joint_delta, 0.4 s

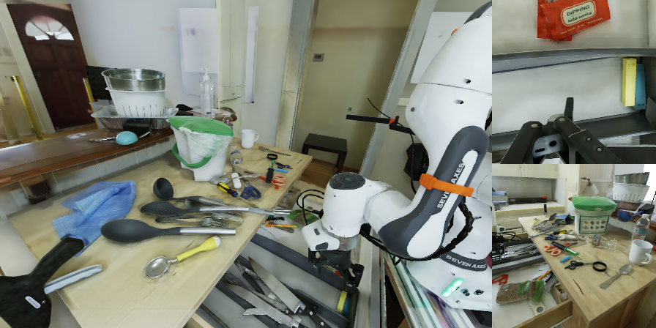R joints 24 8 -4 -162 3 162 -50, 305 110 -114, -13 -3 -99, -91 40 11, 73. Camera 473 542 440, 22 -87 -44, -96 -27 5

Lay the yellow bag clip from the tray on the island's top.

R500530511490516540495501
